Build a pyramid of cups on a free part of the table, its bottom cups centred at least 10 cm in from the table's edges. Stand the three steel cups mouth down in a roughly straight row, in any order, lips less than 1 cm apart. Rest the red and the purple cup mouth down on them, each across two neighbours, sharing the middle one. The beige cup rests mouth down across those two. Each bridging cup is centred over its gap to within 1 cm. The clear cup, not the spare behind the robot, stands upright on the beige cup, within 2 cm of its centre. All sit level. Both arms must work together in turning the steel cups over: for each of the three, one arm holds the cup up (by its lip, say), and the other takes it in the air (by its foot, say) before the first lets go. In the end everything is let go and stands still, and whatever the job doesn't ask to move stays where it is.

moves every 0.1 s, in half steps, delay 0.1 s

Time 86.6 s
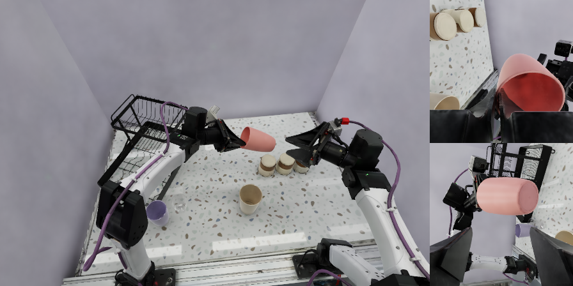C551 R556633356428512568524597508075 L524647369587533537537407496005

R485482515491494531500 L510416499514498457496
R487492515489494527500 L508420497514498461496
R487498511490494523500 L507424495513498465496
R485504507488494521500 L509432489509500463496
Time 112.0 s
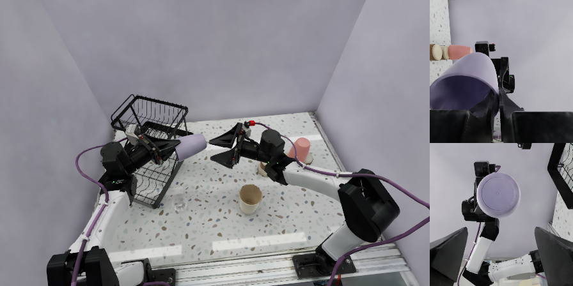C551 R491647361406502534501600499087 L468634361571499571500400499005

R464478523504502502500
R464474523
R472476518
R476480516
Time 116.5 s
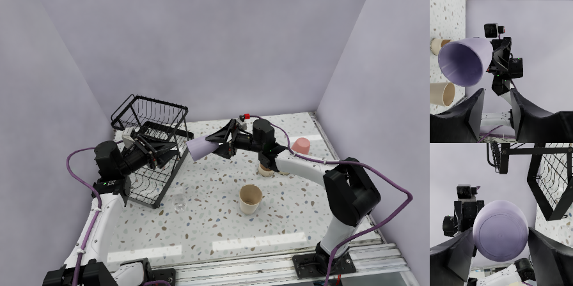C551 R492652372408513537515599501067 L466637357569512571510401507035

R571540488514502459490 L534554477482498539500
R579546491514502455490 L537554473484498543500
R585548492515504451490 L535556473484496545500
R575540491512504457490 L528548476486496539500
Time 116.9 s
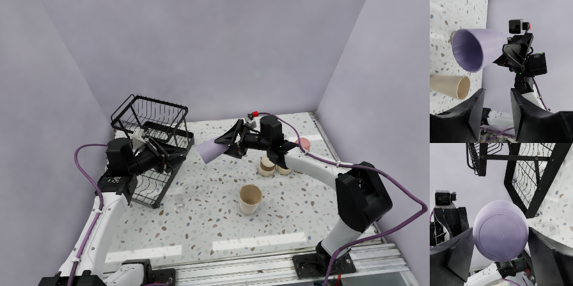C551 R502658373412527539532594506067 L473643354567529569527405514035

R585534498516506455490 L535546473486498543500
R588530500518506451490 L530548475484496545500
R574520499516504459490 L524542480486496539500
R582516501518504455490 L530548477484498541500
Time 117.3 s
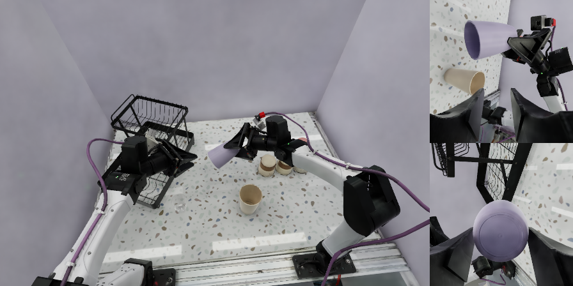C551 R512666374420543543550586508067 L481646351562543566543411518035

R588508504520504452490 L528562480480494544500
R574496503520504462490 L520556484480494538500
R584490508522506456490 L530556477480496542500
R592490508522506452490 L526556476480494546500
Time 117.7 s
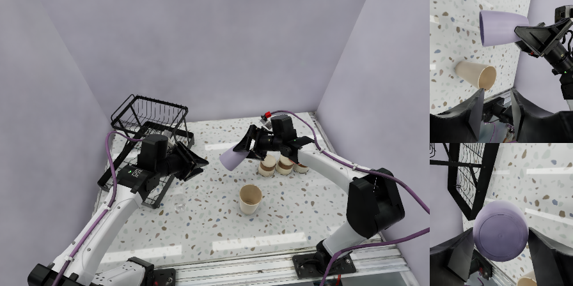C551 R522671375431555547566574510067 L489651347555557561556420523035

R574486507520504460490 L518548484484494539500
R585484510520506456490 L526552476482496541500
R594484509520506452490 L520558476480494546500
R607480514523508444490 L533558471479494552500
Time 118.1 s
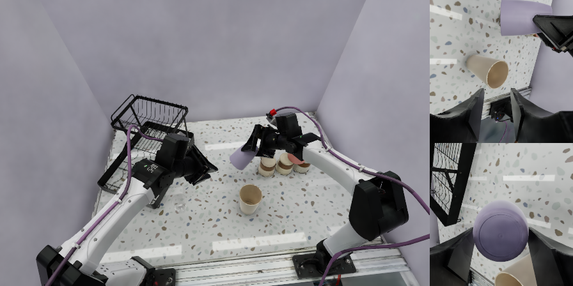C551 R533673378445564553580558513067 L496656345543570556570435528035

R617474517526510440490 L543562464477498556500
R619468515526510438490 L534566461474496560500
R620466511524508438490 L526566462474494562500
R620464511522508436490 L523562464476494562500
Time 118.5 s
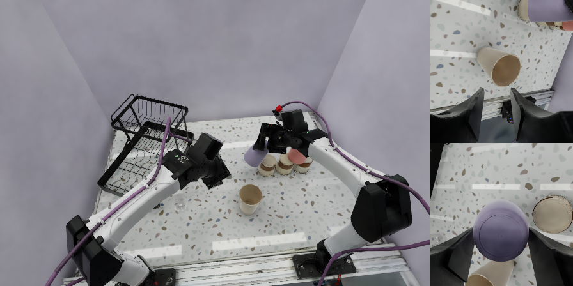C551 R546672382464570562593536513067 L509662340529583547584454530035

R616464509522508440490 L516560461478494560500
R594466505517506451490 L499548468483494551500
R576468503516506461490 L490542473486494543500
R562468502515504469490 L486534479491496535500
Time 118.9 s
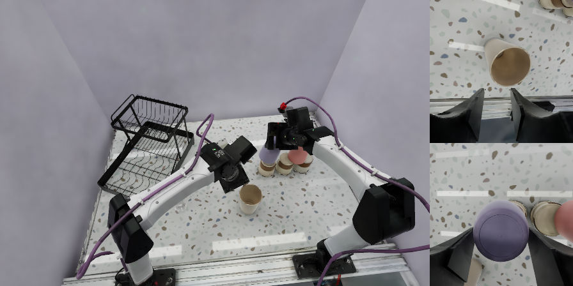C551 R558672384482572567598514512067 L517668337512591539591474532035

R554468503515504473490 L491530483493496530500
R548468502514504477490 L495530484493498528500
R540468500514504481490 L487526485494498524500
R530476497511502487490 L481522490496498520500
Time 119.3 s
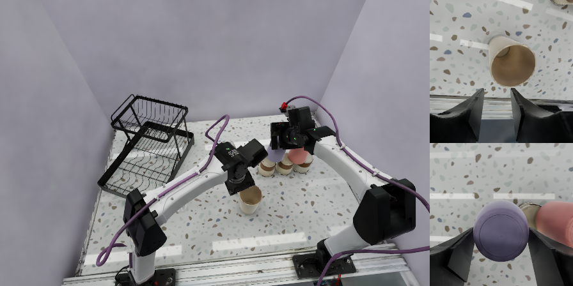C551 R563671386489571569599505511067 L521671336506593537593481533035

R525482492509502489490 L475522492496498518500
R523492490507502493490 L477522492499498516500
R523500486503502492490 L479526492499500516500
R522506482501500492490 L479528492499500516500
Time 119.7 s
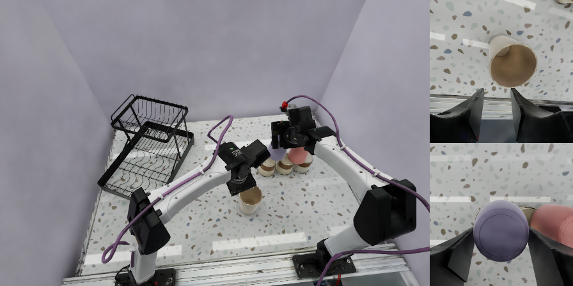C551 R563671386490570571599503511067 L520671335505593536593482533035

R522504484501500492490 L479530492499500516500
R521500486503500492490 L479530492499500516500
R519494486503502492490 L479530492499500516500
R519492488505502494490 L479530492499500516500
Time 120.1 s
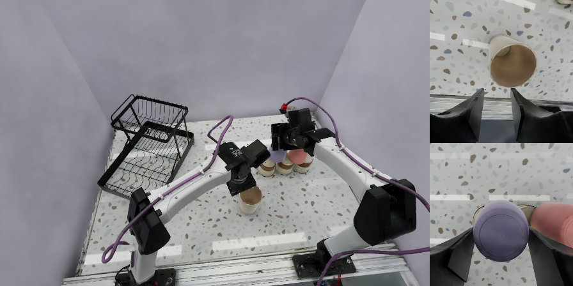C551 R563673386490571570599503511067 L520671335505593536593482533035

R519490488505502494490 L479530492499500516500
R519490488505502494490 L480526494499500514500
R517490488503502494490 L486516497499500510500
R513490493 L490508499
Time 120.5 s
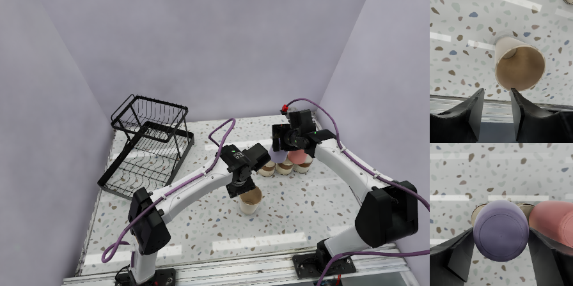C551 R564672385491570571599502511067 L519675335501593536593486533035

R508498497 L494502497
R504506496 L494502495
R502510496 L496502496
R500508496 L496500496
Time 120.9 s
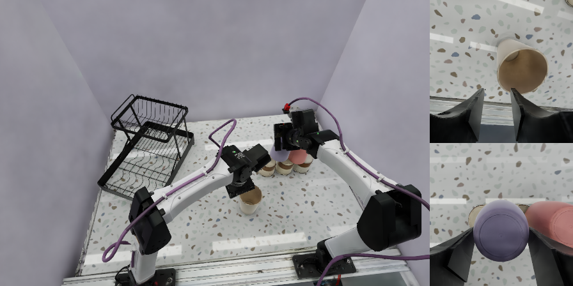C551 R566670385492569572599500510067 L518675335499593536594488533035

R498508496 L498498498
R498508496
R498506498
R498506500
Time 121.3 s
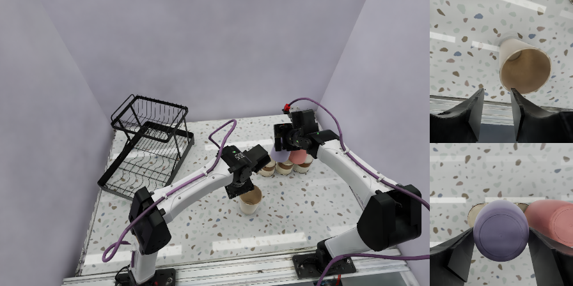C551 R566671384493569572599500510067 L518676335498593536594489533035

R498504500
R498504502
R498504502
hold
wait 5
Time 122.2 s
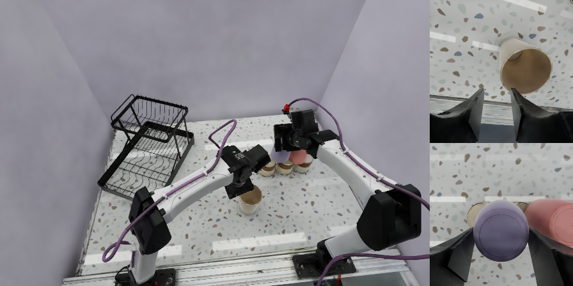C551 R566671384493570571599500510067 L517676334498593536594489533035

hold
hold
hold
hold
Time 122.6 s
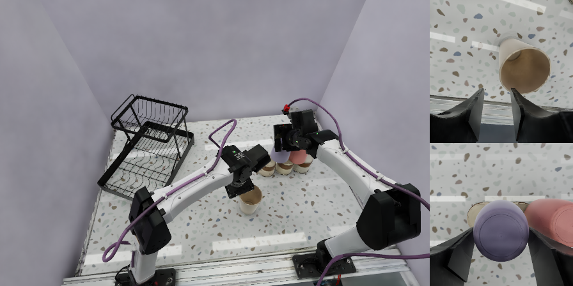C551 R566672384493570571599500510067 L518675335499593536594488533035

hold
hold
R497502506504498500507 L513518507503500494500
R497506510506498501500 L527536516505500490500
R499512510 L527552516505500490500
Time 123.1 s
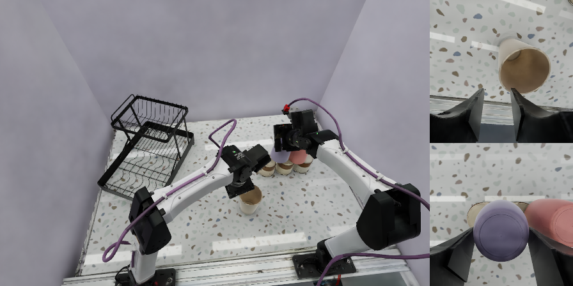C551 R566672384493570571599500510067 L519676335500593537593487533035

R499518508504500500500 L521564514502500496500
R501518508 L513564509
R501516508502500498500 L511556507
R501512506 L506544505
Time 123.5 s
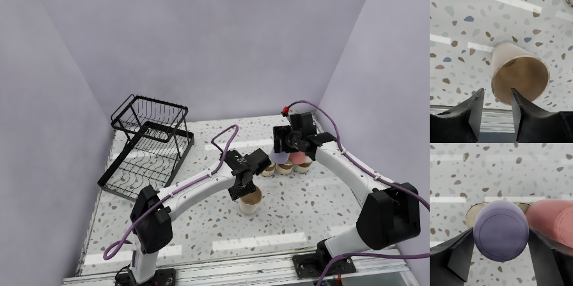C551 R566674384493570571599500510067 L521683336501593537593486533035

R501510506 L504536502500500500500
R502510504 L500534500
R502510504 L496536496498500504500
R502506504 L494534495
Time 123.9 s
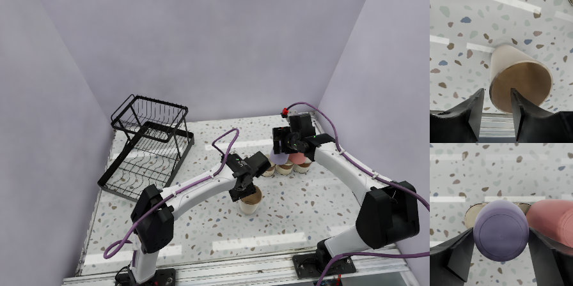C551 R566676384493570571599500510067 L521687337501593537593486533035

R502506504500500498500 L494530495
R502508504 L494530495498500504500
R504512502 L495526493
R504512500 L494520495
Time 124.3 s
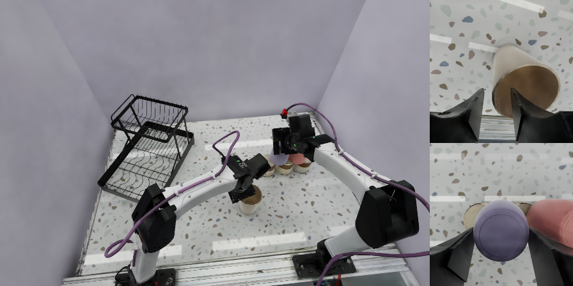C551 R566678385493571570599500510067 L521689337500593536594487533035

R504510500 L496518496
R504508500 L496518496
R502502504 L496518496
L494518495
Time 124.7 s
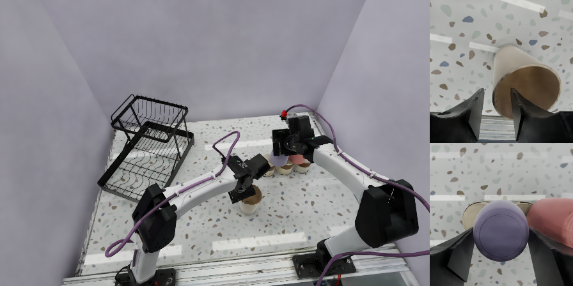C551 R566679384493571571599500510067 L521689336500593536594487533035

L496516496
L498510498
hold
hold
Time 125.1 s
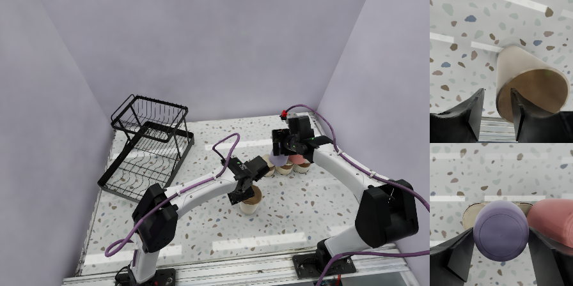C551 R566679385493570571599500510067 L520691336499593536594489533035

hold
R504502498
R504502496
R504502496
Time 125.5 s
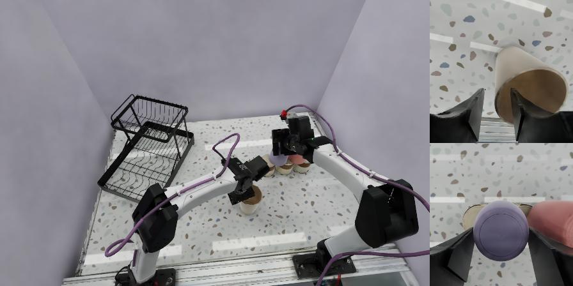C551 R566679385493570571599499511067 L520691336499593536594488533035

R504502496
R502502496
R502502496
R502502496
R502502496
R502502496
R502500496
R502500496
R502500496
R502500496
R502500496
R502500496
R502500496
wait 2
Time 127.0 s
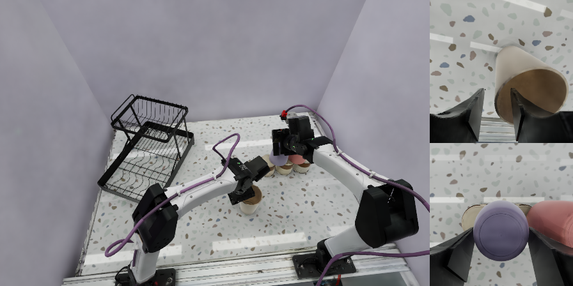C551 R566679385493570572599499510067 L520691336499593536594488533035

hold
hold
hold
hold
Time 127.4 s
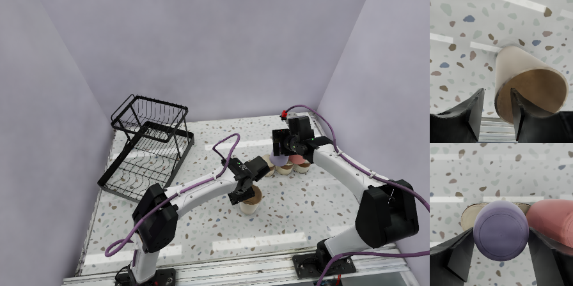C551 R566679385494570571599498510067 L520691336499593536594488533035

hold
R498500500498498500516 L498498500500500500466
R498500500498498500516 L498500500500500500466
R498500502500498500514 L498498500500500500477
R495492510
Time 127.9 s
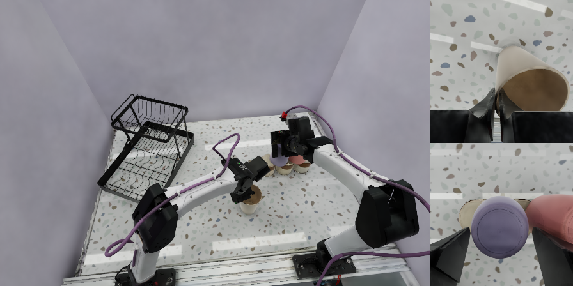C551 R567680383495572569599498510082 L520691336499593536594489533005

R495490514506498503500
R495490514506500503500
R493490513506500503500
R493490511506500503500
R493492511
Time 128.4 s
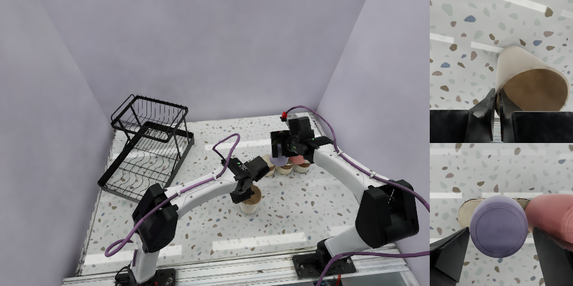C551 R567680383494572569599498510083 L520691336499593536594489533005

R496498500500500500500 L492498495498500502496
R499504490494500499500 L485500489495500506496
R500492478492500499500 L485484487493500505496
R501480468492502501500 L487468487494500503496
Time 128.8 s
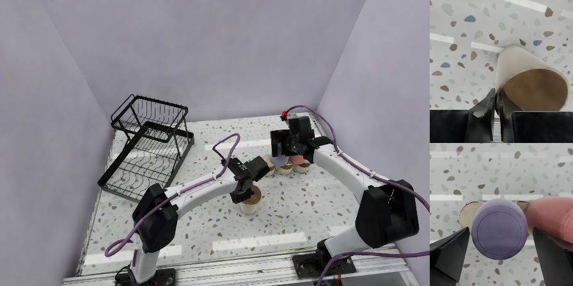C551 R567680384494571570599498510083 L520691336499593536594489533005

R494450453491498505500 L501438494497502494496
R487418445495496510500 L520408506502504482496
R475404447496494522500 L526396520513504463496
R467412449495494532500 L520394528521502450496
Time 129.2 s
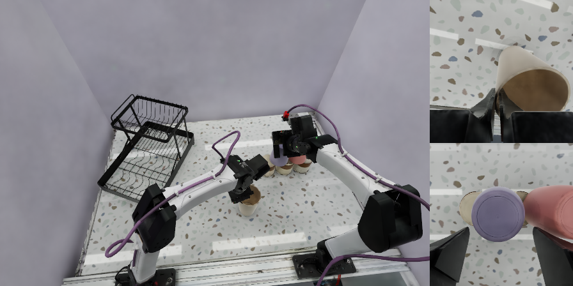C551 R567675380494573568599499511083 L519687334498594533594490533005

R455436448486492543500 L502402524525502444496
R447454445479490550500 L493404530528500440496
R445454445477490556500 L497410536530498438496
R447446447479490558500 L503416536532500437496
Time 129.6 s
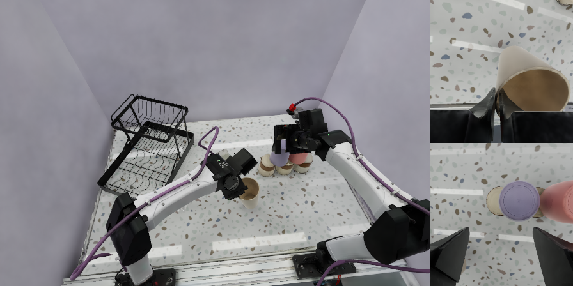C551 R561665374476572565597519515083 L515676335518589541589467533005

R443436447482490561500 L507416535532500435496
R440432448484488561500 L509410535532500433496
R438428452486488563500 L511400537534500431496
R438424458488486563500 L510396539534500431496
